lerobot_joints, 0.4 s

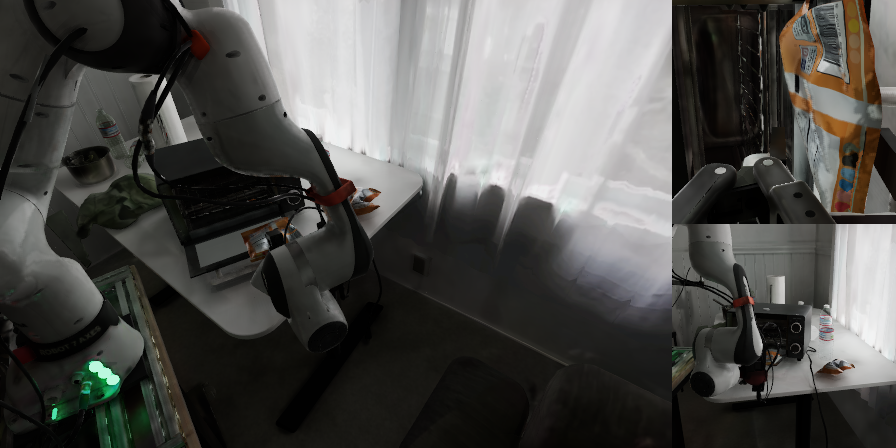R joints -7 34 -22 -137 75 89 97, 383 43 84, 17 96 -23, -5 -22 -97, 52. Camera 178 -563 647, 41 65 -63, 82 -57 -6
{"j1.pos": -7.5, "j2.pos": 34.5, "j3.pos": -21.8, "j4.pos": -137.4, "j5.pos": 74.7, "j6.pos": 89.1, "j7.pos": 96.7, "grip.pos": 59}

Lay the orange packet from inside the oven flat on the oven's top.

{"j1.pos": -5.6, "j2.pos": 33.7, "j3.pos": -20.4, "j4.pos": -138.8, "j5.pos": 77.9, "j6.pos": 91.5, "j7.pos": 96.8, "grip.pos": 59}
